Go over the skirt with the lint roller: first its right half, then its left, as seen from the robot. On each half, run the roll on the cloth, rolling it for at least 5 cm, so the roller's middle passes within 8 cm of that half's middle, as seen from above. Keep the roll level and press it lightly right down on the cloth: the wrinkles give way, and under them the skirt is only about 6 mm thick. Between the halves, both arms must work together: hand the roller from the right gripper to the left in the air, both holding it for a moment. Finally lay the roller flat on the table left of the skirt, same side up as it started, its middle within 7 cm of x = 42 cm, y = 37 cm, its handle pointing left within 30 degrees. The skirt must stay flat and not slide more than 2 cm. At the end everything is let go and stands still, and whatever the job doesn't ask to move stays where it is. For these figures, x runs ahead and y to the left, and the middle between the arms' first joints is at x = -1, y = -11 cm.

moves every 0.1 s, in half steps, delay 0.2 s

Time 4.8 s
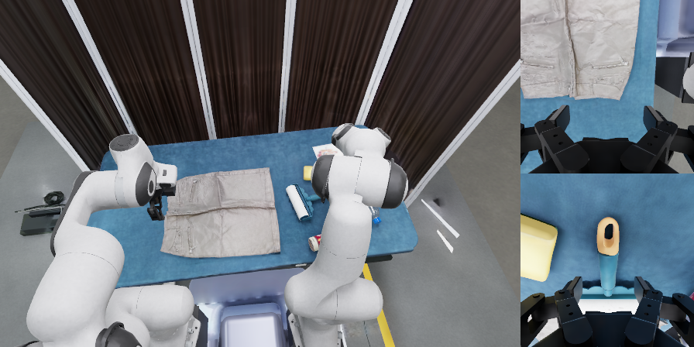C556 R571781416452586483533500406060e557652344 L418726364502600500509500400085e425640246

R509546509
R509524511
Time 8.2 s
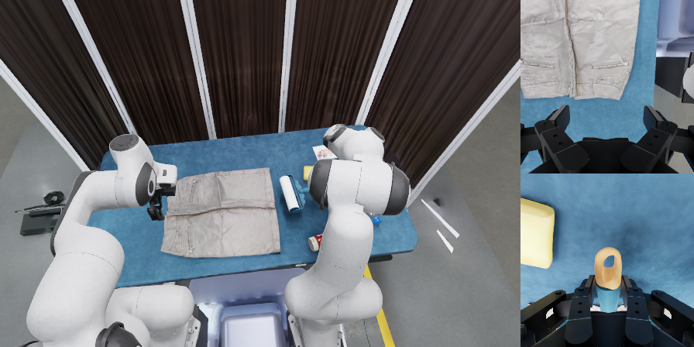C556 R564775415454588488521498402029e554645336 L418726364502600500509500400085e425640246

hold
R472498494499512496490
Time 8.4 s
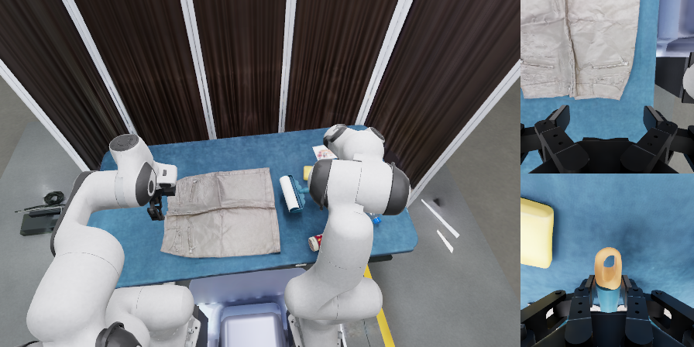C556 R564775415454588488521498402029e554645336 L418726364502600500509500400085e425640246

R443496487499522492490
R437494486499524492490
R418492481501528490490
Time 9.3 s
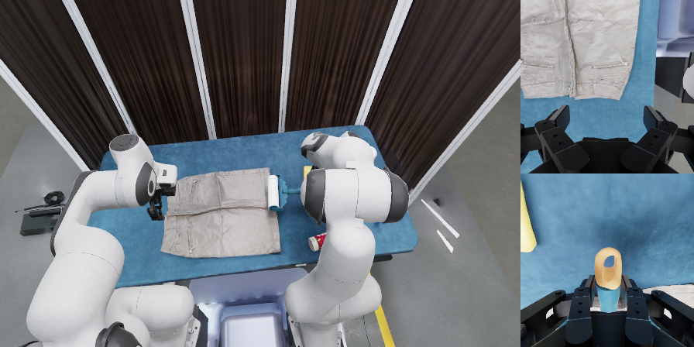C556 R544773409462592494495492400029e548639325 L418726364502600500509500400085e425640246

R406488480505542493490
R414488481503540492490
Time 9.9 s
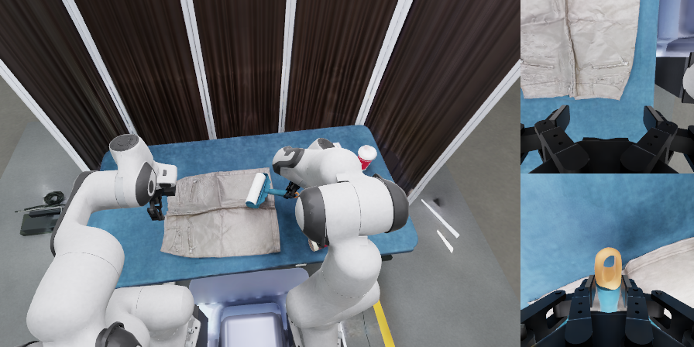C556 R525771405469595502469492405029e544635316 L418726364502600500509500400085e425640246

R416486479502538488490 L521508509496480503500
R424486482502536488490 L529510512494474503500
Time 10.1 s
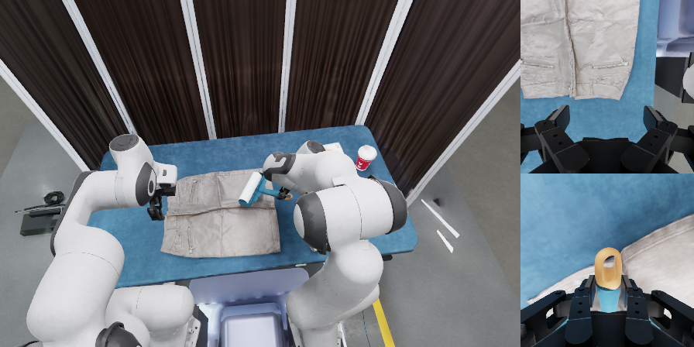C556 R517771403473596505458493410029e543635313 L418726364502600500510500400085e426640246

R420486482504536488490 L538514517492470503500
R417486483504538488490 L542518521488466502500
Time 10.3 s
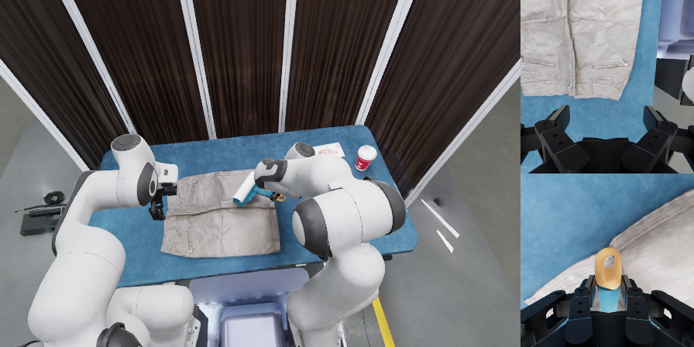C556 R510770401477597506449493414029e542634311 L419726364500600500515500401085e426640246

R421488484503536490490 L541520523488466500500
R417498483503536490490 L543522528486462502500
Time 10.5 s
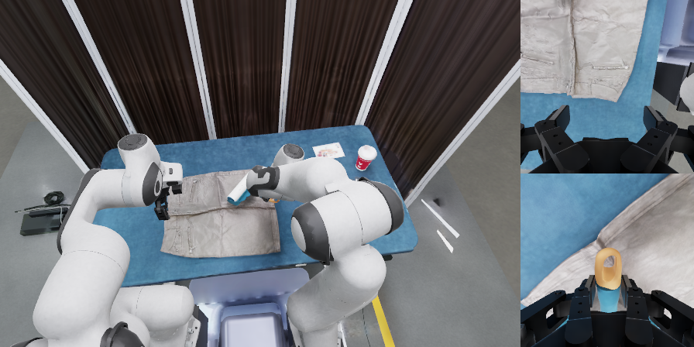C556 R506769400480598507443494418029e541634310 L421726365499600499521499402085e427640247

R415508485503536490490 L545522528486458502500
R429512491503530492490 L539520525486464500500
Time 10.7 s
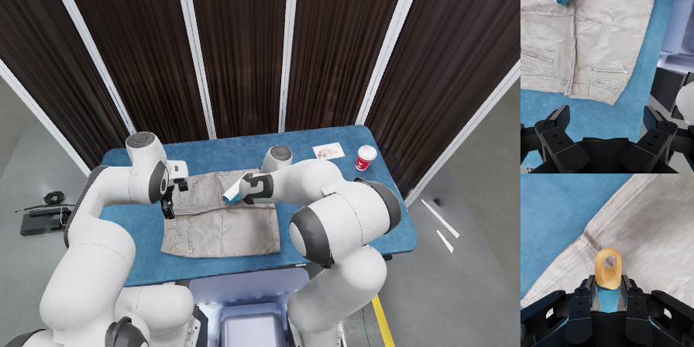C556 R499769398484598508436496423029e540634309 L424727366498600497529498404085e427639250

R450538500504520497490 L545520526486460500500
R470562510504512501490 L551522527484454502500
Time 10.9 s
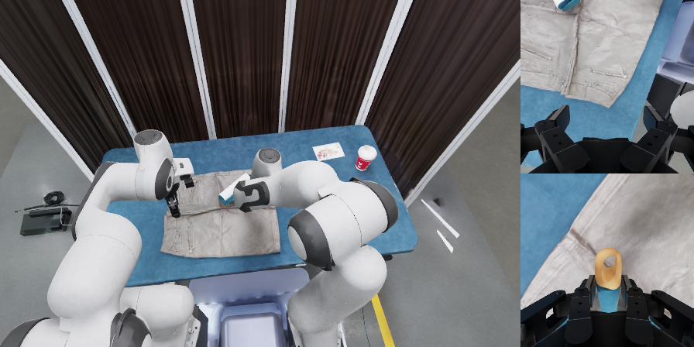C556 R493769394489599509428499431029e539634309 L428729368497600494540496409085e429637254

R488572519504506501490 L557524527482448502500
R496574518 L563524528481446504500
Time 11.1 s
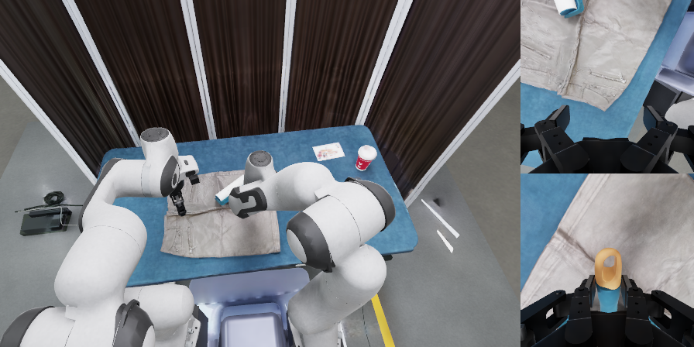C556 R490770393490599510426499433029e537634310 L431730369497600492549494413085e429636258

R508558501 L565526530480446501500
R518540488 L565526530480446501500
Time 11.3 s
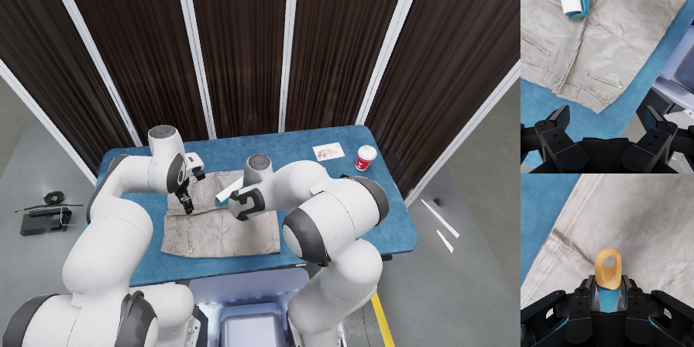C556 R490774394490599510425500434029e536635312 L434731370497599490558493419085e430635261

R530524474 L563524530480446501500
R541516461 L563524530480446501500
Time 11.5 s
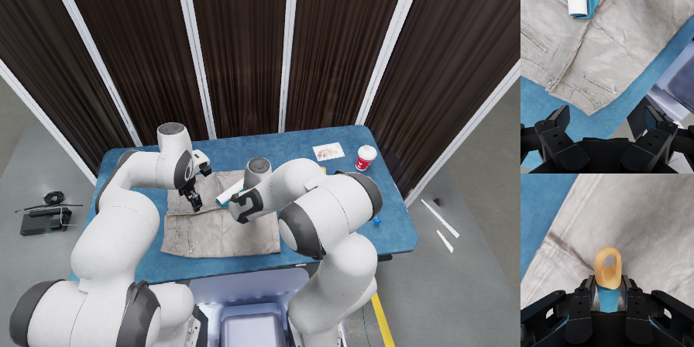C556 R490778393491599510425500434029e534636315 L439733372497599486568492428085e431634266

R549510452 L563524528480446501475
R551502448 L565524528480446501475
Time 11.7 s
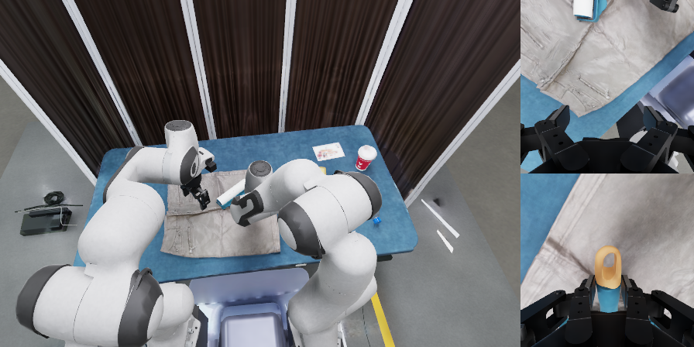C556 R492780392491599510425500434029e534636315 L443734374498598483578491438085e431633272

R551498446 L565524528480444501476
R549496448 L567524529480444501490
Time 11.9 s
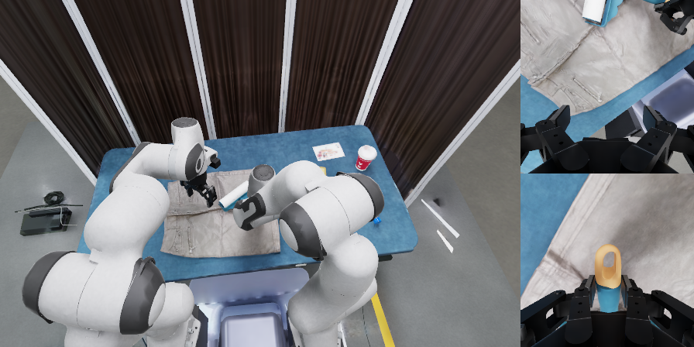C556 R495781388492599510425500434029e535636314 L447736376499598480585490449077e431632277

R549496448 L567524529480444501500
R547496450503500504490 L567524529480446501500
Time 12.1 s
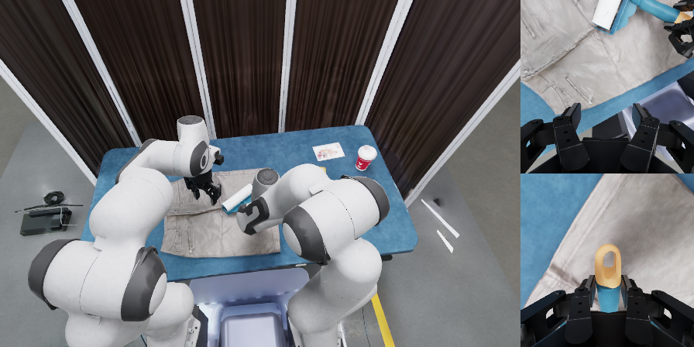C556 R499781383492599510425500434029e537635311 L452738378502597476593490465060e431632283

R547496450505500505490 L567524527480446501500
R549496450505502505490 L567524527480446501500
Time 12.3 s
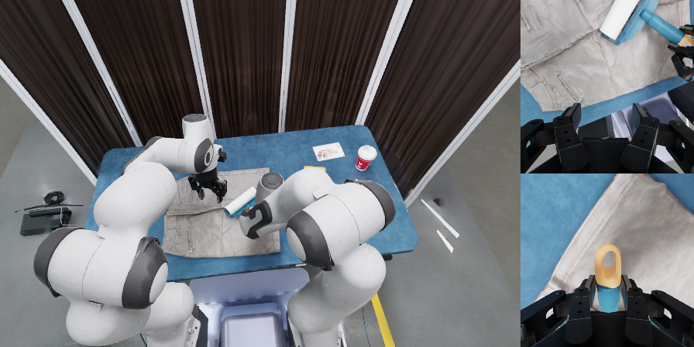C556 R503781379492599510425500434029e539634308 L457739380504596473597490478060e431632288

R551496450 L569526527480446501500
R551496450 L571528527480446501500
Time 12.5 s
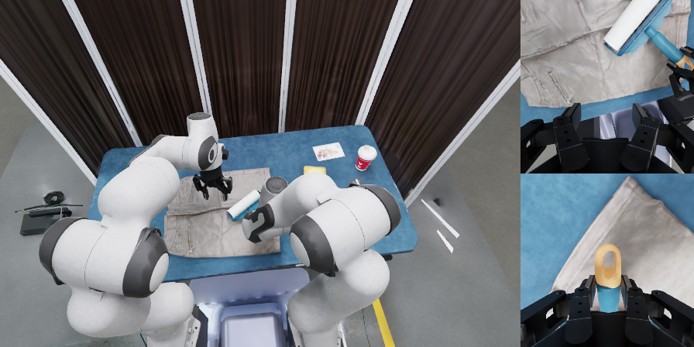C556 R506782375491599510425500434029e540633305 L461741382507595471599491492060e430632293

R546470457 L575536530480446501500
R539444465 L581544531480446501500
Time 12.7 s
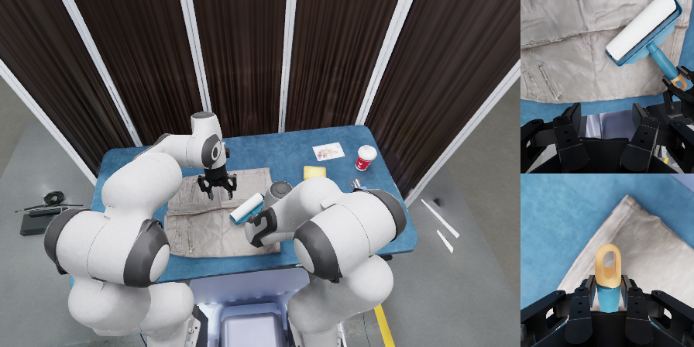C556 R509782371491599510425500434029e542632302 L465743383510594469600492506060e430633297

R505426491504506502490 L583550531482448502500
R476418513506510503490 L583552529484452502500
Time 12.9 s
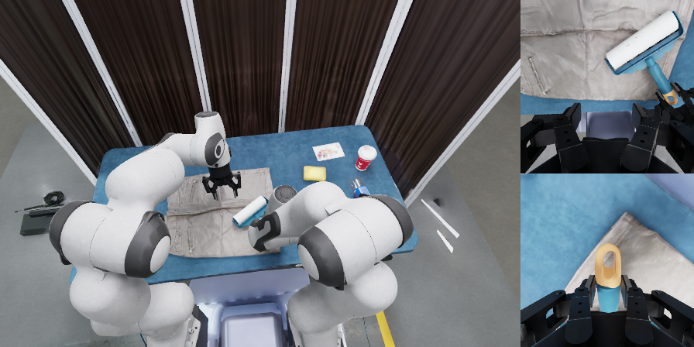C556 R512781368491599509424499435029e545632296 L470745385513593467598494519060e429634302

R460426527508512501490 L573546526486460500500
R452448532508514501490 L562538520488468500500
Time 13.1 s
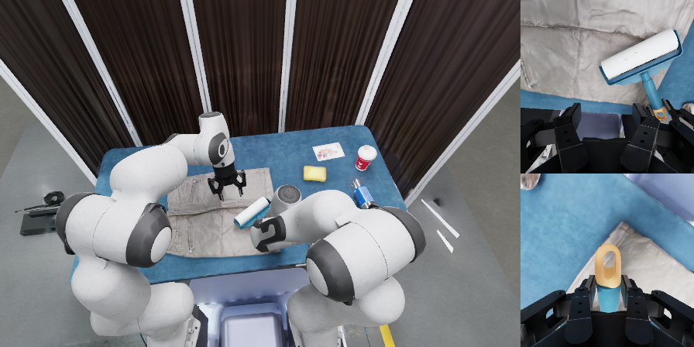C556 R511775367490599509423498436029e547632289 L475748387516592465595496532060e429635307

R453468534506512501490 L550530517490474499500
R459482535504512501490 L543524514492478499500
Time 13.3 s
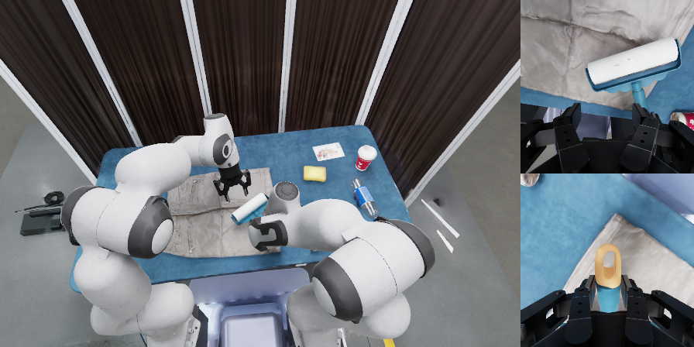C556 R508771368490599512421499438029e548632285 L479751388518592465592497540060e429637311

R465490536502510498490 L537518513492482499500
R469494534500510498490 L533516510494484499500
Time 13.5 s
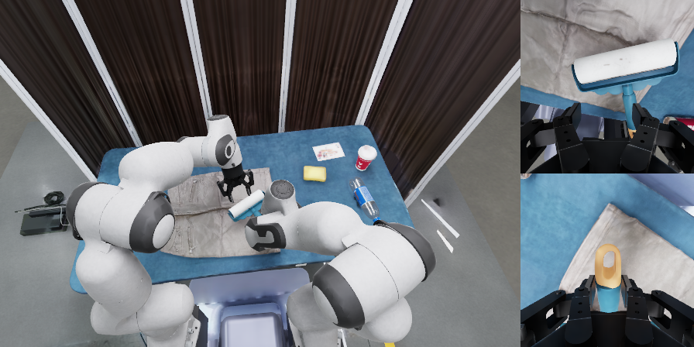C556 R505769369490599513420500440029e548632283 L481753389519591464590498544060e429638314

R472498533500508500490 L531514508494486497500
R474500531498506500490 L529514508494488497500
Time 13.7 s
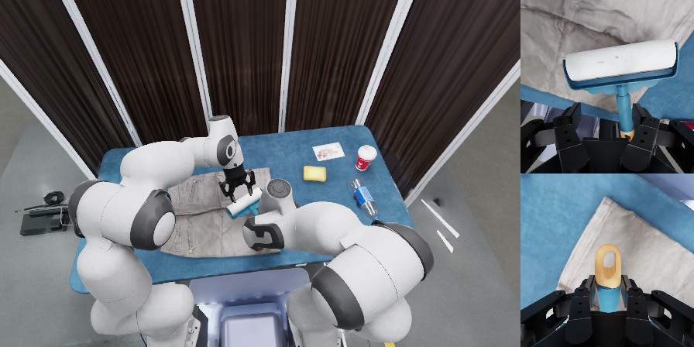C556 R503768370490599514418500442029e547632283 L483754390520591464588499548060e429638315

R474502529 L528514506494488497500
R474502529500506500490 L527514508494490497500
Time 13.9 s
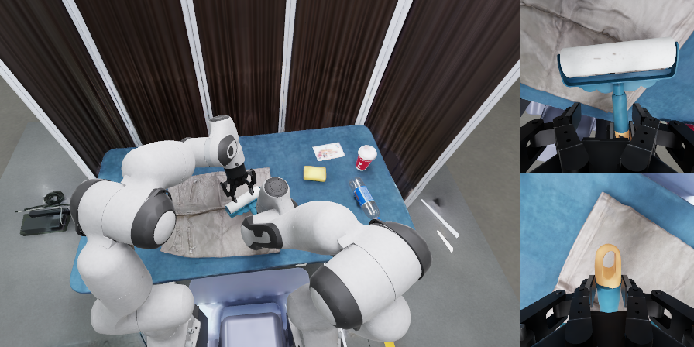C556 R502767371490599514418500443029e546632284 L484754390521591464587500550060e429638316

R474502529500506500490 L527514508494490497500
R479502525 L525512507494492497500
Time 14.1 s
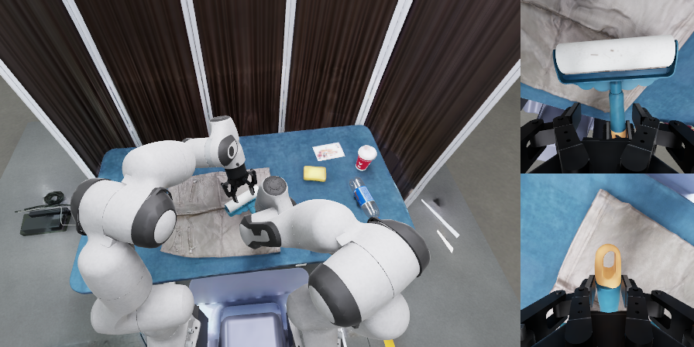C556 R501767372491599514417500444029e546632285 L484755390522591464586500551060e429639316

R483504524 L522510505496494498500
R487504521 L520510505496494498500
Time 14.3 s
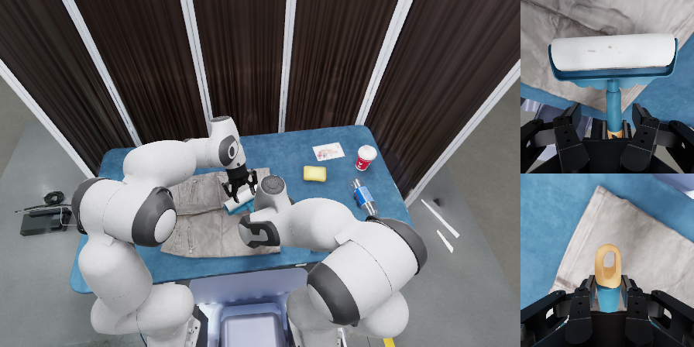C556 R500767372491599514417500445029e545632285 L485755390522591464585500552060e429639317

R490504519 L518508502496496498500
R490504519 L516508502
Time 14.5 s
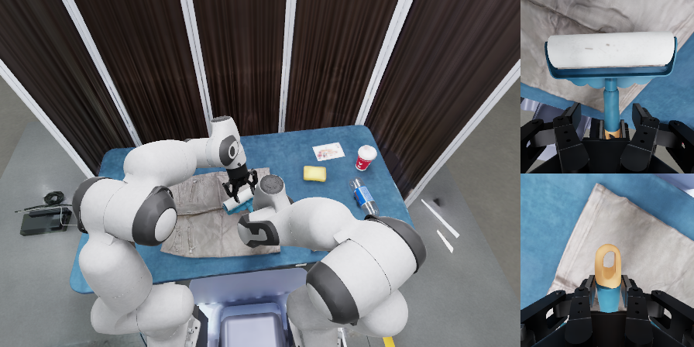C556 R499767373491599514417500445029e545632286 L485756391522591464585500553060e429639317

R490504519 L516506502
R490504517 L514506504
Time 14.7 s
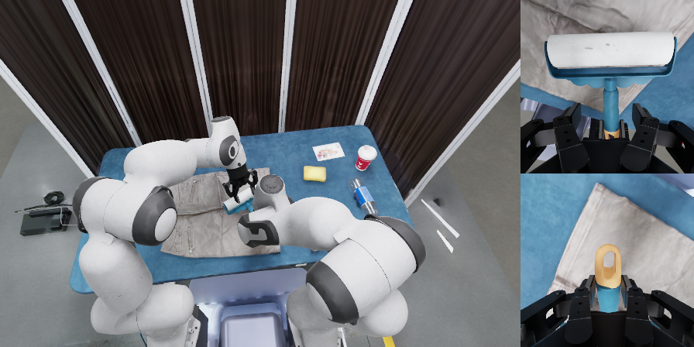C556 R499767373491599514416500445029e545632286 L486756391522591464585500553060e429639317

R492504513 L510506503
R495504507 L504504502
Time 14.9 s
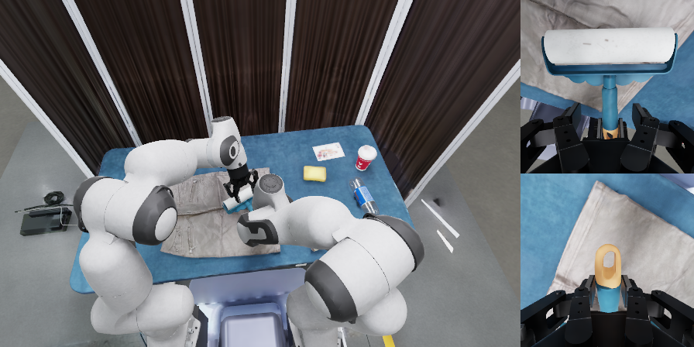C556 R498767374491599514416500445029e544632287 L487756391523590463584500554060e429640318

R498502504
hold
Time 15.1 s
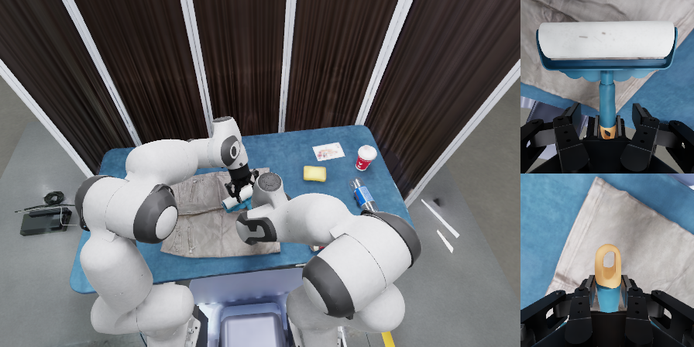C556 R498767375491599514416500446029e543632289 L488757391524590463584500554060e429640319

L498496500
R502496498 L498496500
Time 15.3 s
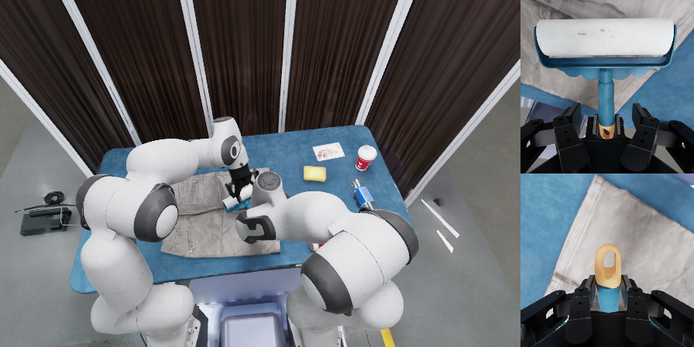C556 R498768375491599513416500446029e543632290 L488757391524590463584500554060e429640320

R502496498
R502496498 L498498498
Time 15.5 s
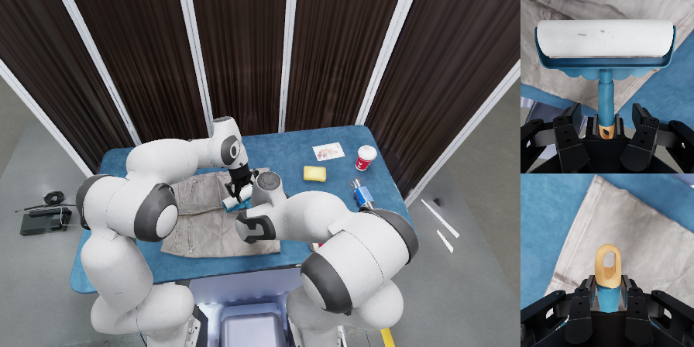C556 R498768376491599513416500446029e543632290 L488757391524590463584500554060e429640320

R502498498 L498498498
R502498496 L498498498
R502498496 L498498498
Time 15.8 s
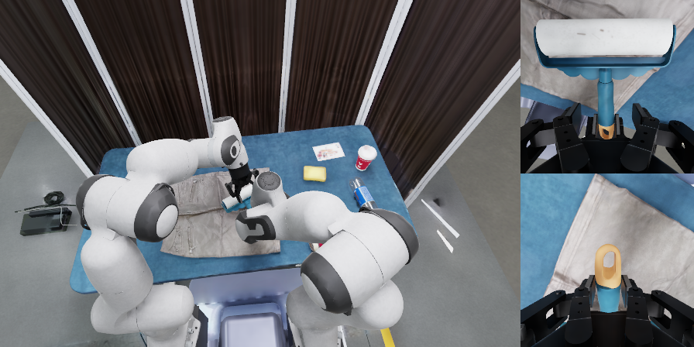C556 R497767376491599514416500446029e543632290 L488757391524590463584500554060e429640320

R503498494 L496498498
R503498494 L504520488
R502498496 L508538483500498500500
R502498496 L508542481
R502496496 L509550479
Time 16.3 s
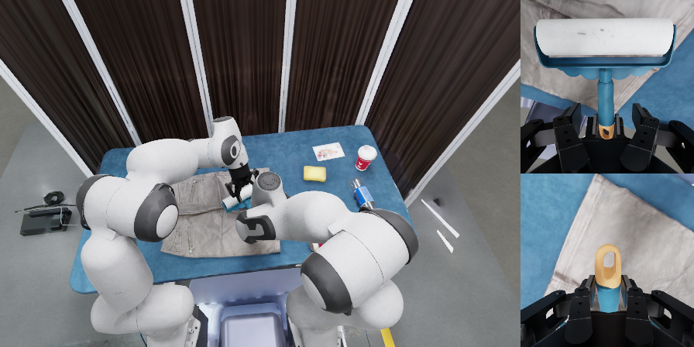C556 R498768376491599514416500446029e543632290 L488757391524590463584500554060e430640320

R500496498 L508550481496498499500
L508546485
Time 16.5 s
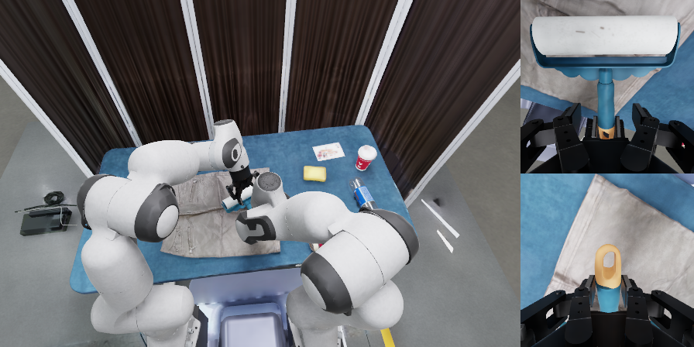C556 R498768375491599514416500446029e543632290 L489760390524590463584500555060e430641320

L508542487
L509536491
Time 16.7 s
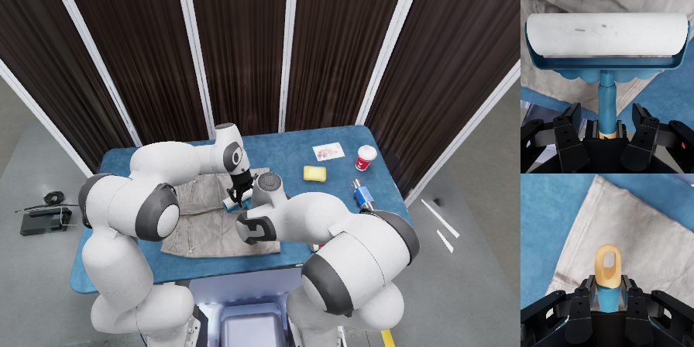C556 R498767375491599514416500446029e543632289 L489762388524590463584500555060e430641321

L507532491
L507530491
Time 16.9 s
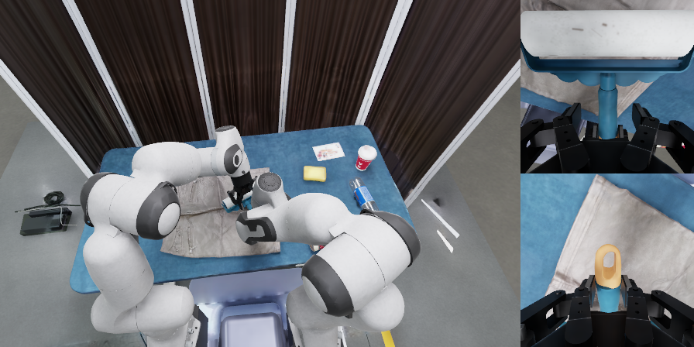C556 R498767375491599514416500446029e543632289 L490765387524589462584501555060e430642322

L507528491
L507528491
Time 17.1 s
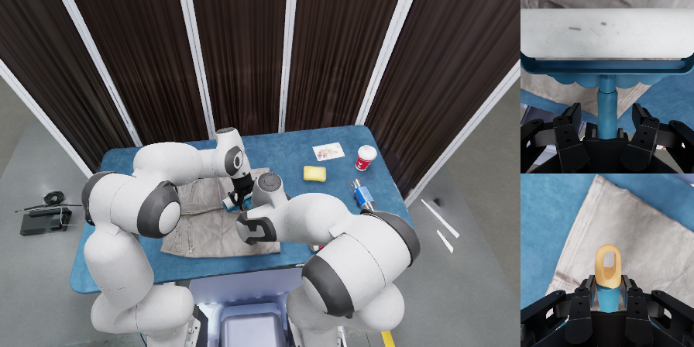C556 R498767375491599514416500446029e543632289 L490767387524589462584501555060e430642323

L505524493
L505518495
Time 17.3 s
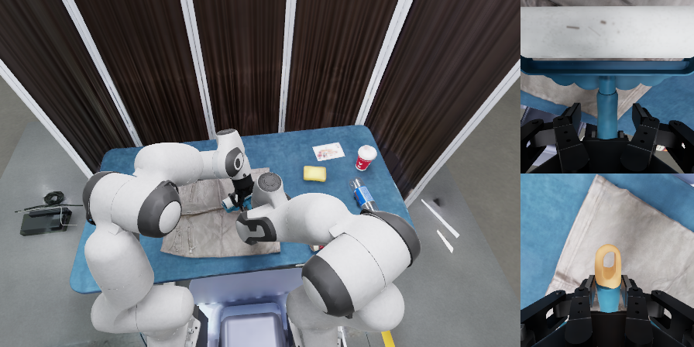C556 R498767375491599514416500446029e543632289 L490768386524589462584501555060e430642323

L502514496
L502512498
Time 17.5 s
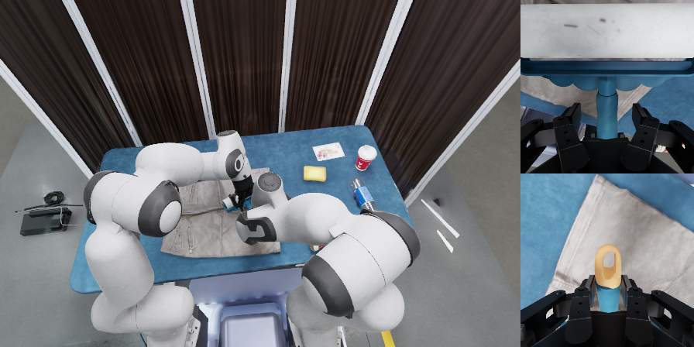C556 R498767375491599514416500446029e543632289 L491769386524589462584501555060e431643324

L502512498
L502510498
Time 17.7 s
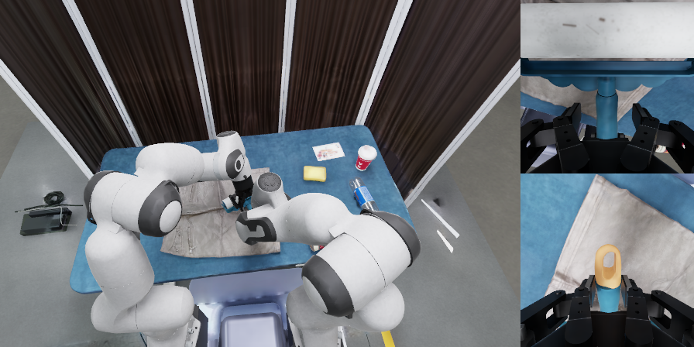C556 R498767375491599514416500445029e543632289 L491769386524589462584501555060e431643324

L502510498
L502508498
L502504498
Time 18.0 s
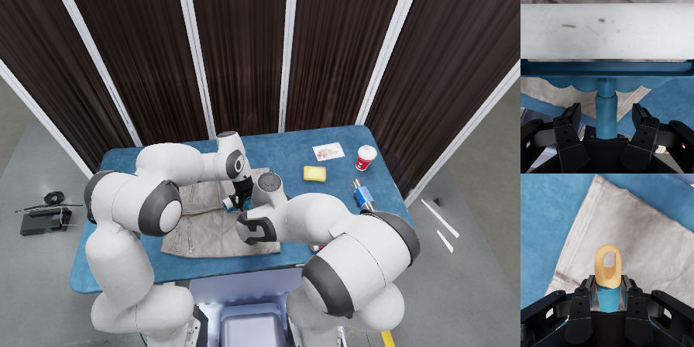C556 R498767375491599514416500446029e543632289 L491770386524589462583501555060e431643324

L500500500500498500460
L500498500500498500460
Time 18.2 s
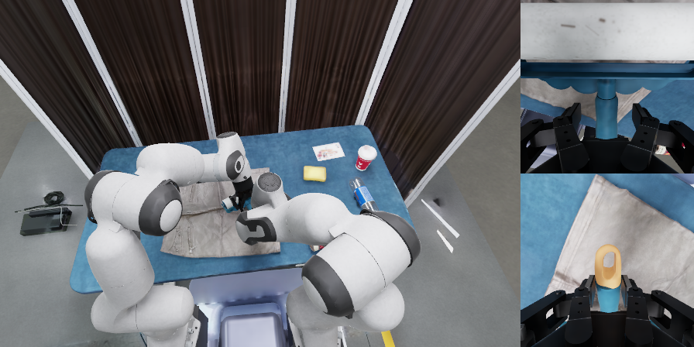C556 R498767375491599514416500446029e543632289 L491770386524589462583501555060e431643324

L500496500500500500460
L500496500500500500460
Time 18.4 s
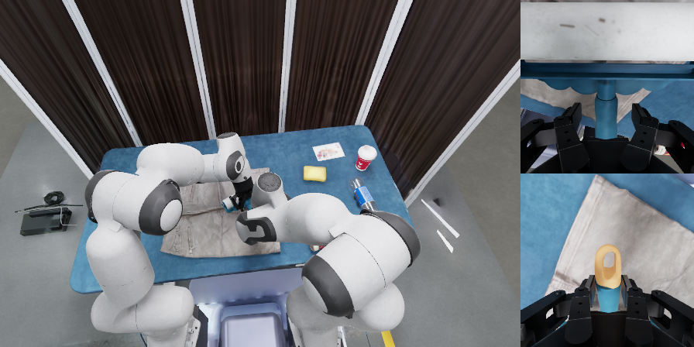C556 R498767375491599514416500446029e543632289 L491771386525589462583501556044e431643325

L500496500500500500470
L500496500500500500475
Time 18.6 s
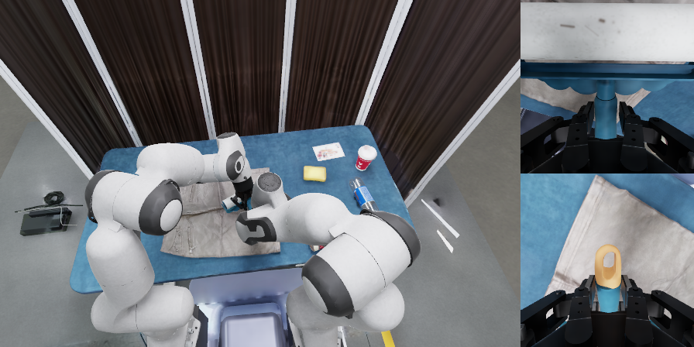C556 R498767375491599514416500446029e543632289 L491771386525589462583501556028e431643325

L500496500500500500475
L500496500500500500475
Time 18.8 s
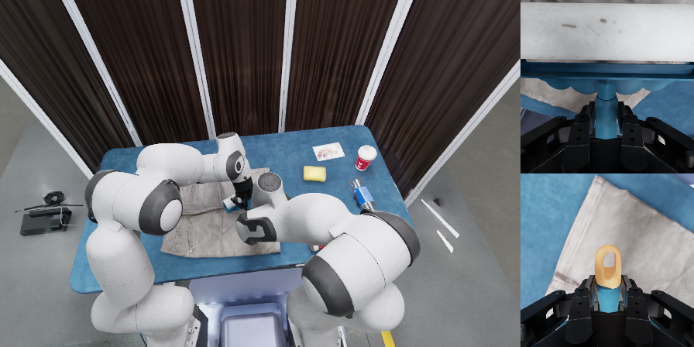C556 R498767375491599514416500446029e543632289 L491771386525589462583501556026e431643325

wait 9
R500500502500500500540
R500500500500500500540
